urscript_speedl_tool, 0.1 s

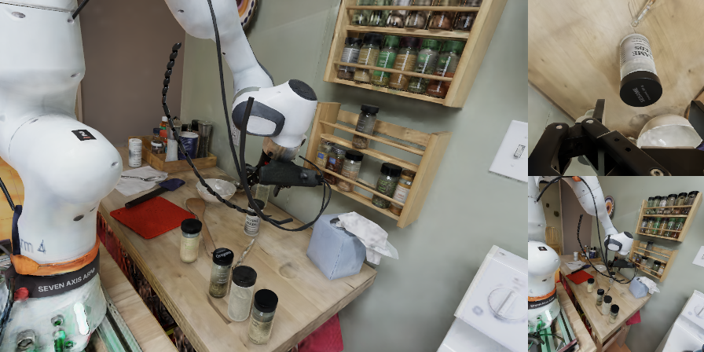R 55 361 782, -10 91 40, -97 0 -25, 80. Camera 510, 6 36 93, 99 -17 0

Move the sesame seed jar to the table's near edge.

speedl(in_tool([-0.001, 0.003, 0.033, 0.00, 0.00, 0.00]), a=5)
rq_move(22)
